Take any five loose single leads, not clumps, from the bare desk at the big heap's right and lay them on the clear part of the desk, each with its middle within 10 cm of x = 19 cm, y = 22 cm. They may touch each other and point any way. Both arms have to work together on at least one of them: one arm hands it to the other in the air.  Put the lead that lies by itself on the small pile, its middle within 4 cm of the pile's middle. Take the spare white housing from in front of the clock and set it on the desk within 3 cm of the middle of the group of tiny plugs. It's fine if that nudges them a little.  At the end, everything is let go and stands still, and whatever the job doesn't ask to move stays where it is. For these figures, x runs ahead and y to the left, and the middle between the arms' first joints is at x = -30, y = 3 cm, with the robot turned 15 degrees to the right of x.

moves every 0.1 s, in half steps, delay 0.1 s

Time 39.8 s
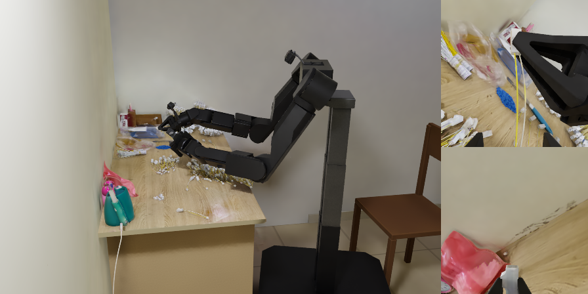C520 R430650725410526466490566575009e549655749 L446657713444504583560433544037e536658628

L486508533500500500492
L488514526
L490514519
L493510516e481486503
L493508514e482484500
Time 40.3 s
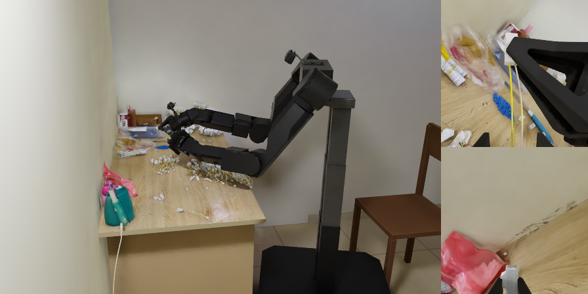C520 R430650725410526466491566575009e549655749 L444657720444502583561433543029e532655633

L492508509
L488510505
L490512506
L496508508
L499504506499500498471
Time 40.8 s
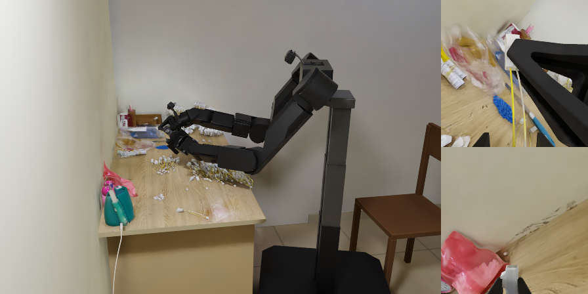C520 R430650725410526466490566575009e549655749 L442658722444503583560433544029e529653633

L500504503499500498471e493494495
L500502500500500500486e493494495
R499500496 L499504496498500501494
R499498493 L499502496498500501495
R501500494 L499502496498500501495
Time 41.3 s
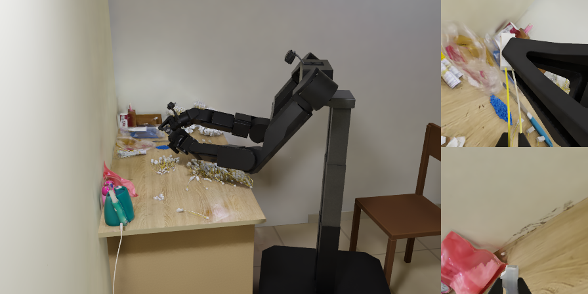C520 R430651726410526466491566575009e549655749 L442658723444503583560433543006e528652634

L499502496
L499502496
L499502496
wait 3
R499500498498500501526
R500498500498500501526
R500500500499500498519
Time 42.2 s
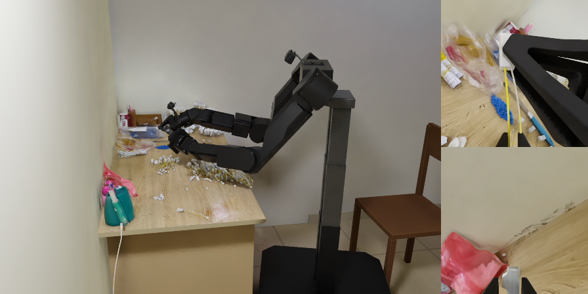C520 R430650726409525466490566575031e549655749 L442658723444503583561433543006e528652634

hold
hold
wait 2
R511484517 L509510492
R523468533 L517522483
R536464556504510499500 L521528466496500498495
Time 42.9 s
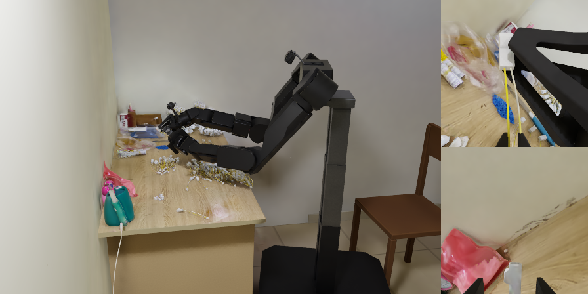C520 R431648726411526464490567573033e550656750 L442659722444503583561434544006e529653632

R547482575508518494500 L527530454492500496495
R542494559509514495500 L523510465
R538502549508516494500 L522494458491500502495
R541508552509520489500 L528496446483502501495
R542510551509520489500 L528494437485502504495
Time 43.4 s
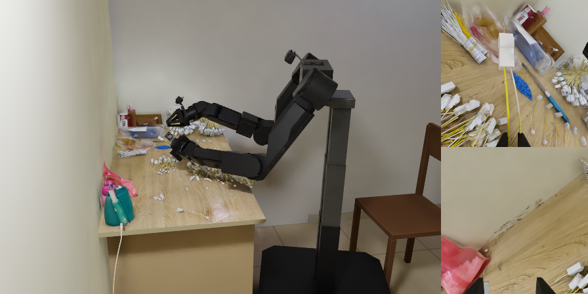C520 R440648737409535477505564576033e555659752 L446665712445514582558436550006e533656625

R542514553511520488500 L529500434484500503495
R542512553511520488500 L532498439484500503495
R542512551512518490500 L531494440485502504495
R544514549511518488500 L530496436483500501495
R545516548510520487500 L529498434483500501495
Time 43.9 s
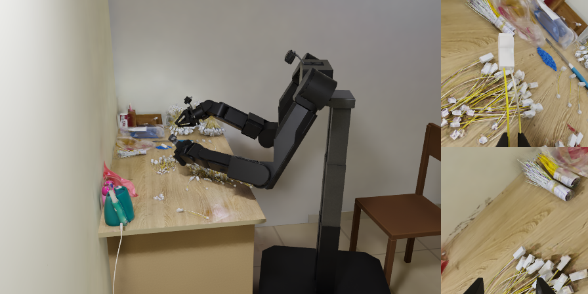C520 R451653750413549498530556578033e562662753 L452669694445531578557446562006e540658609

R542512544511518488500 L531494440486502502495
R542514544511518488500 L530500436483500501495
R544516549513520487500 L530498433481500503495
R541516546511518488500 L530500436483500501495
R541516546511518488500 L528500437484500503495
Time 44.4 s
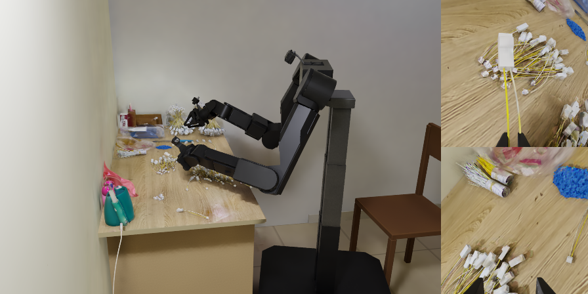C520 R460658760420558515548546574033e565663755 L457671679445543572556455570006e545656597

R545518548511518485500 L531500438483502501495
R543516545511516485500 L531502438482502500495
R541516546511518485500 L527500436483500501495
R543516548511520485500 L528500437483500501495
R541518546511518485500 L530504439483502501495
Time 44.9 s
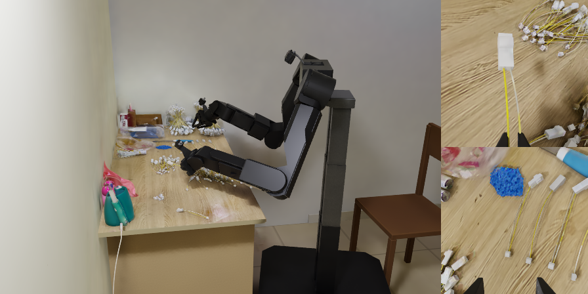C520 R471663772434567535567532566033e569664758 L463673660446557562555468577006e551652584

R541522546511518485500 L531504438482502500495
R544524549511520485500 L530506436479502499495e534486459
R543526548510518484500 L529504442483502501495e535486463
R540530548510518481500 L531508443484500500495
R535528549512520483500 L532514439480502498495
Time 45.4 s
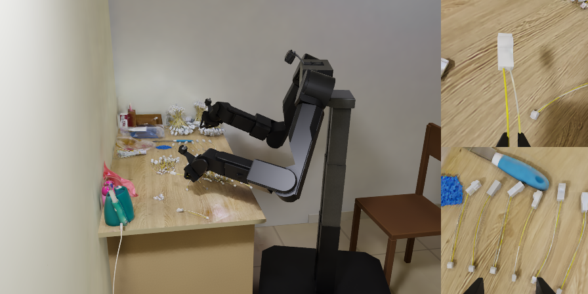C520 R480666781447570548580521557033e571663761 L467676645447566553555479581006e557648574

R532528544510520484500 L528512440482502500495
R529530544506518482500 L528514440484502500495
R526530546505516481500 L532518442487502500495
R524526550504516483500e497500500 L529518442487500500495
R514522548497512487500e494498499 L526518450489502499495
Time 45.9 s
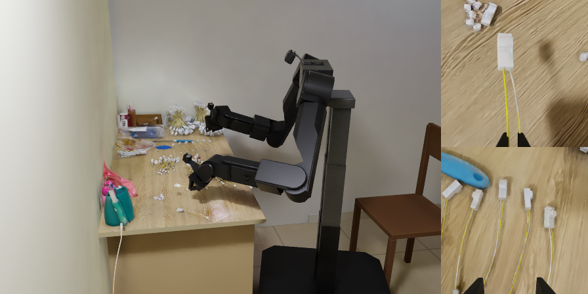C520 R488674790466574558589506545033e571663763 L473682628448575542554491584005e562641565

R511526538487508490500 L522514461490502501495
R505522527487504490500 L519516463492500499495
R507514530491506492500 L520516471493500498495
R504508533495504494500 L515514474
R505502527 L509510482
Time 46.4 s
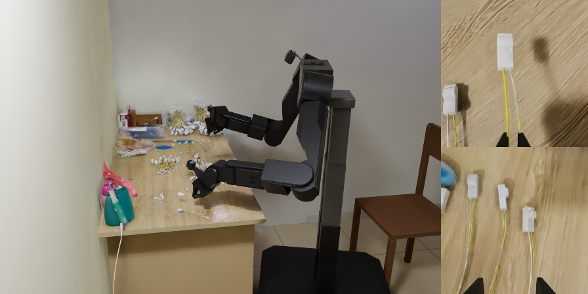C520 R489680797475582552591502541033e570662763 L477685619448577537555497584005e567637560

R504504523497504497500e496500495 L510512484496500498495
R501504520495504497500e494500492 L509512482
R500506516495506497500 L510514478
R498506510497502497500 L512516477496498498495
R499508511496502495500 L511518475495498497495
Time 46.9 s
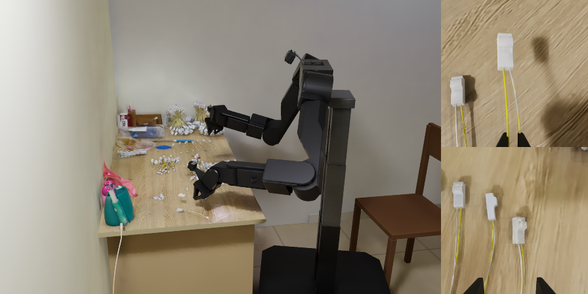C520 R490681800478584549592501539033e570662764 L477685617448577536556499583005e568636559

R500508513495502497500 L509518477
R497502513 L507516481
R502498512 L506516482
R501496510 L507516484
R501496510 L504514483
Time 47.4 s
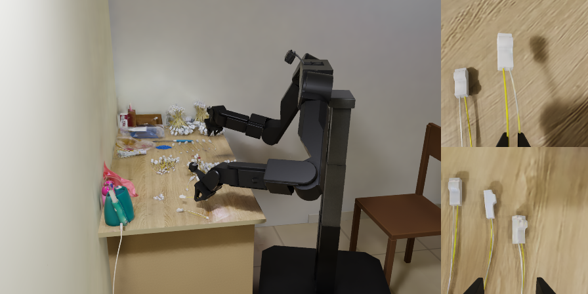C520 R490683800480586547592501539033e569661764 L478686616448578535556500583005e568635558

R501496510 L504516483
R501496510 L504514483
R499496506 L503512487
R501498504 L502506493
R501498504
R501498504
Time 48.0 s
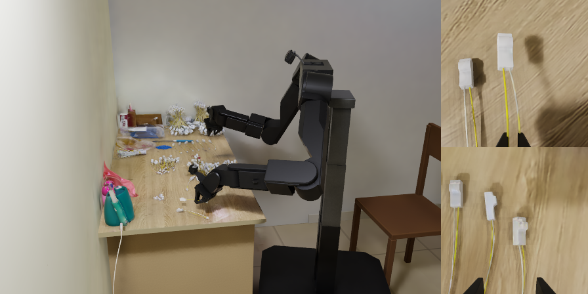C520 R489682801480586547592501539033e569661764 L479687614449579534555499584005e569635558

R501498504
hold
hold
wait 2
R497508515499498498500 L500510500
R497516531496496498500 L500520500
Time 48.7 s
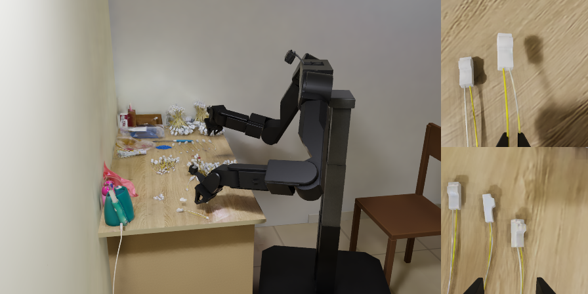C520 R489683801479586547592501539033e569661765 L479688614449579534555500584005e569635557

R502512527 L503518503
R504514523497502497500 L504518507
R496518514496498498500 L503518510
R498518517 L505522509
R504514517497500497500 L506520513
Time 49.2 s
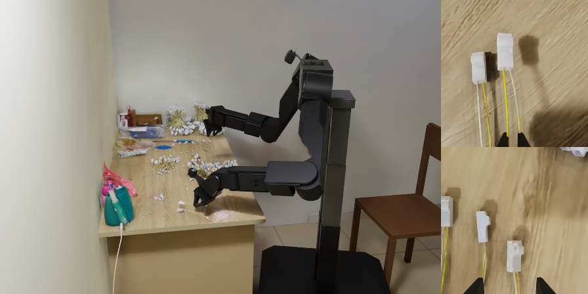C520 R489686808480588544591500541033e568659767 L478690611447579532554502584005e569635558

R502514509 L506520516
R498514504 L505520519
R499518498 L507520518
R500520497 L504518517
R499516496 L506516516
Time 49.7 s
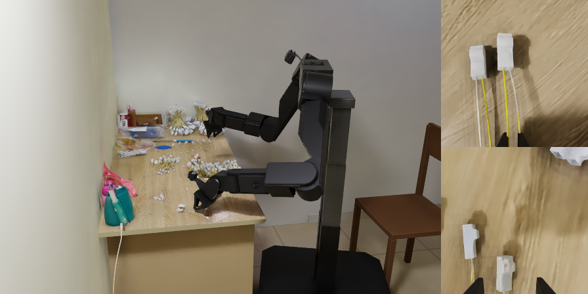C520 R489689810481588544591500541033e568659768 L478693611448579532554502584005e569635558

R501512494 L504514517
R499508493 L505508519
R498506491 L505508519
R499506493 L505506519
R499504493 L505506519
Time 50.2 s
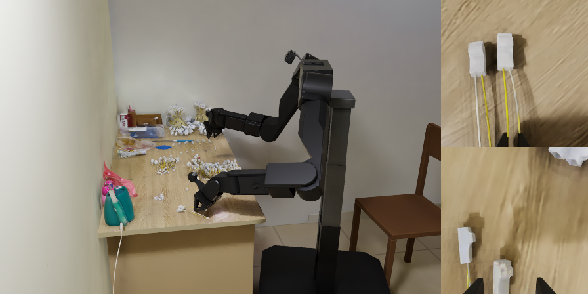C520 R489690810481588544591499541033e568659768 L478694611448579532554501584005e569636558

R499504493 L504504515
R499504493 L502502509
R499504493 L499500506
R499504496 L501500504
hold
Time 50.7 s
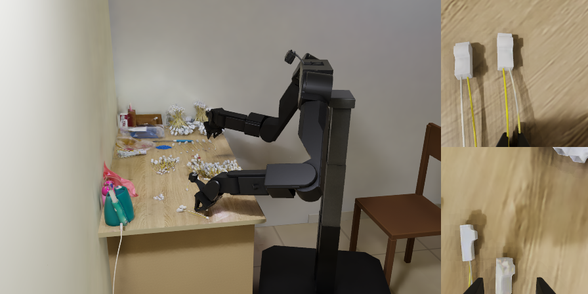C520 R489690810481588543591500541033e568659768 L478695613448579533554500584005e569637559

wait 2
R499508498
R497516497
R497520497
R496520498
R495518504
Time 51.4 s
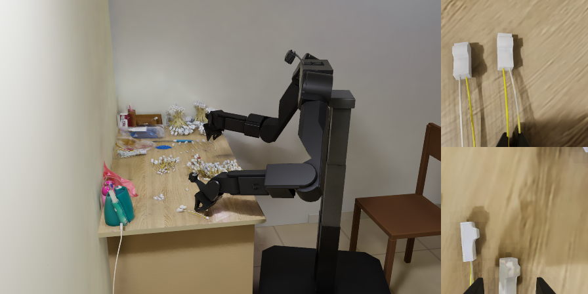C520 R488693809481588543591500541033e568660767 L478695613448579533554500584005e569637559

R495516504
R495506504498500501467 L498498501500500500515
R496500501498500501467 L498498501500500500515
R498500501500500500482 L498498501500500500512
R498500501500500500493
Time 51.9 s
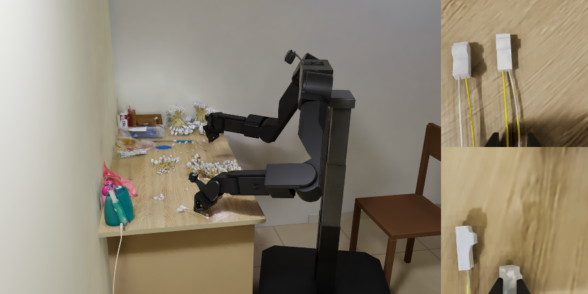C520 R488696810480588543591500541008e567660766 L478695613449579533554500584018e569637559

R500500500500500500493
R500500500500500500493
R500500500
R497476500498496504493 L498476504504500502500
R496452495496492508493 L498454504510500502500
R479430478498484520493 L488432533518502506506
R465420461500480528493 L479420559522502508506
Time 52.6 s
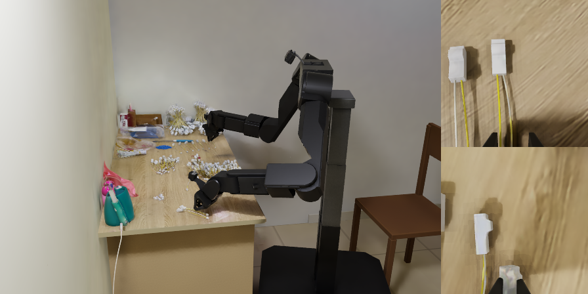C520 R486692807476589538589505545008e568660766 L479692615450578537554494584020e569637560

R463432453501482526493 L476430572523504509510
R463444450499482521493 L467434579523504512508
R463458440495482519493 L472444576522502508500
R463460440497484518493 L473450574519502507506
R463462440500486516493 L475452573516502510505
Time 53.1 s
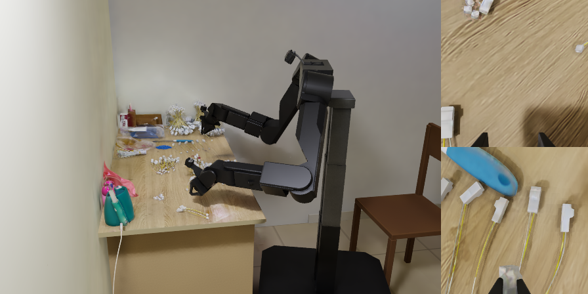C520 R477679796455584530579522557008e568661763 L474682629448570550554481582032e565642564

R459460438500486516493 L476452575516504507500
R471468459499490511493 L485462551511504507500
R471464462499492511493 L481464549509502508505
R464464454500492513493 L481466558509502505505
R455460436499488514493 L474458579514504507500
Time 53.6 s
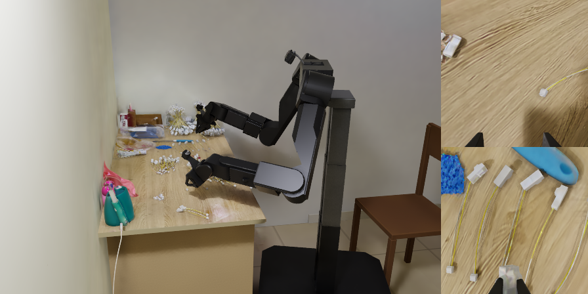C520 R469673784444580524572531563008e565662758 L470677644447563557554473580038e560648573

R455462433497482518493 L473460577519502507500
R461462447498482523493 L472466570522502508500e478530552
R474470462498486520493 L476476559519500505500
R475474458497484518493 L470484551521496501500
R474474456495484519493 L464486548521496503500
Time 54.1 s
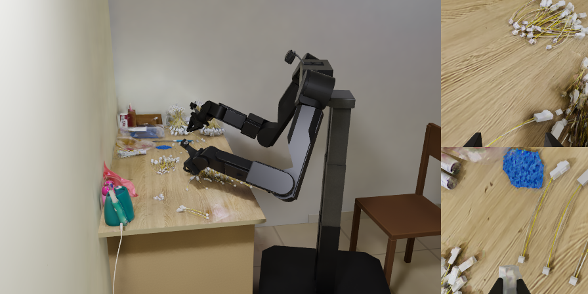C520 R459667769430570511555543572008e562662753 L466670663446549569558462572039e555655585

R475476458495486519493 L464486551521496503500
R473478455497486518493 L468488555521498501500
R470476452497486518493 L468488558521498501500
R470480452496486517493 L466490557518498500500
R468478449496484517493 L470492561518500500500
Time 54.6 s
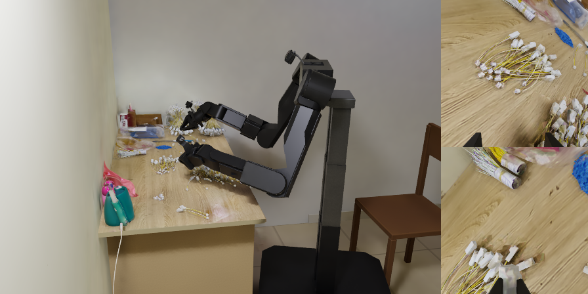C520 R452662758419558499538553576008e561663749 L461665677444534576559452565039e550659596

R464478447496484517493 L468494561518498500500
R464478447496484517493 L468496558517498499500
R461480444496484517493 L472496560517500499500
R460482442496484517493 L471494558517500499500
R460482437497482515493e477486504 L469496560516498497500
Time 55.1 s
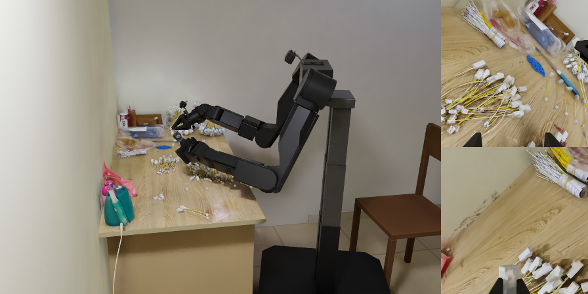C520 R442656745411543485517562577008e558662746 L455661694444519581560442555039e545661609

R463482440497484513493e477484506 L469498557514498498500
R469486453502486512493 L474498547513500500500
R475488466499490511493 L477504535509500498500
R481494471498492507493 L478504526507498496500
R484496472499492506493 L481504521506498498500e489496530
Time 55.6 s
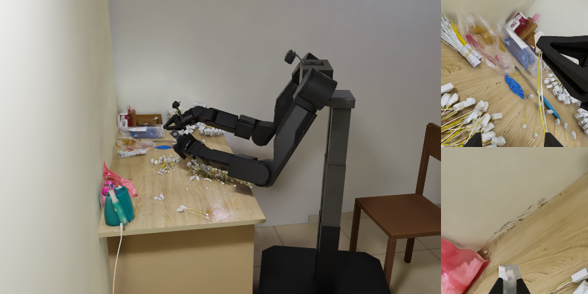C520 R434652733409531473500565576008e553659746 L451659707444508582561437548039e540660620

R491494479500494503493 L486502512
R492494484501496502493 L484502506502498499500
R492490484501496504493e492490515 L480502501503496500500
R489490481499496506493e491490518 L480500504
R491494486504496505493 L484500508502498499500
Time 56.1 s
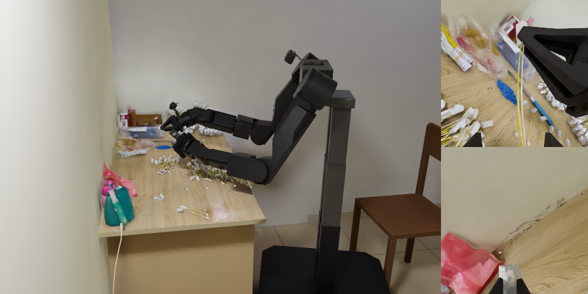C520 R432651727409527468494568573008e551657745 L450659712445505583561435545039e538660625

R493498501504498502493 L484500506503498500500
R492496499503496503493 L482498507
R493494498 L485502504
R497498505 L487502500
R499500506 L489502496
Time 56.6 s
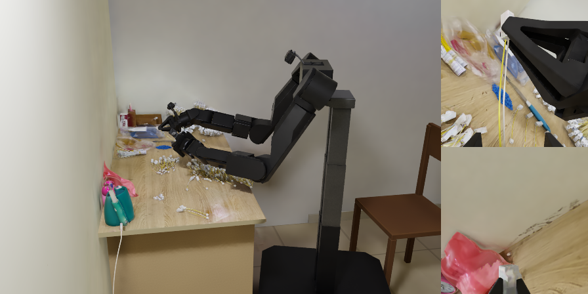C520 R430650725409525466491568573008e549656746 L449658714445503583561434543039e537659627

R499498506 L488504495
R499498506 L488502495
R499496506 L488502495
R501496504 L492502496
L496502495
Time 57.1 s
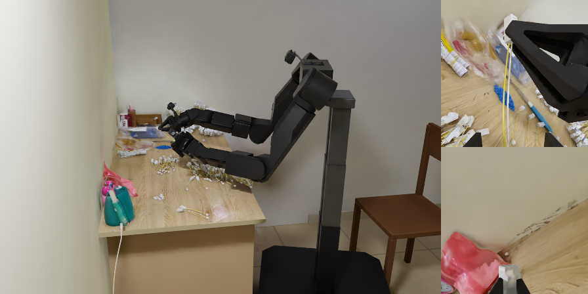C520 R430651725410525466491567574008e549656747 L448658714444503583561434544039e536658628

L497502497
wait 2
L487504513502500499494
L479506525502500499494
L479506531
L489504525
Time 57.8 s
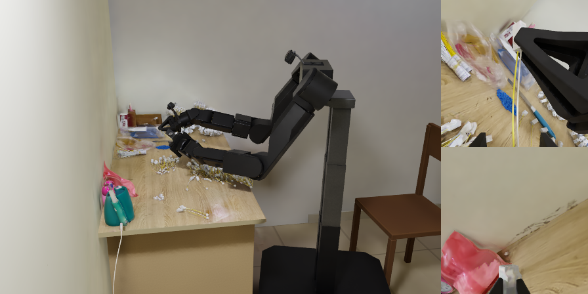C520 R430651725410525466491567574008e549656747 L445659716443503582560433544033e534657629

L491510518499502498493
L494510518499502498493
L493506519
L495504519e480484504
L495504519e478482502
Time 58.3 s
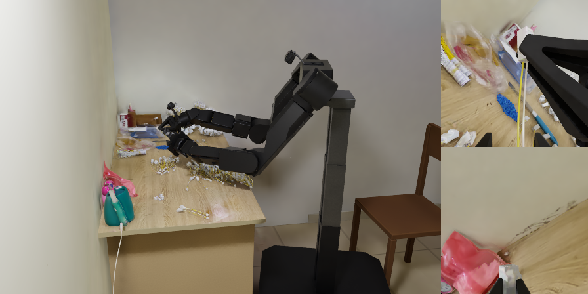C520 R430651725410525466491567574007e549656747 L442659721443502582560433543026e530654633

L494508515
L492508506
L498508504499500498474
L504502507500500500474
L504502505500500500489
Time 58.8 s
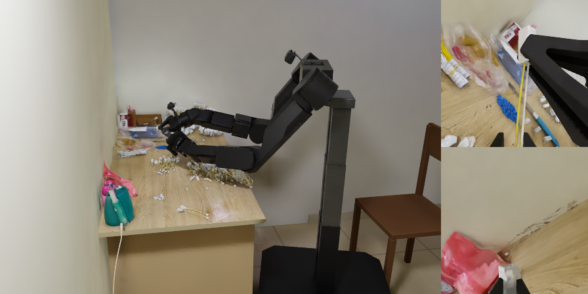C520 R430651726409525466491567574007e549656747 L441660723444503583561433543004e527651634

hold
hold
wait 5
R499500498500500500527
R499500498500500500527
R499500498500500500520
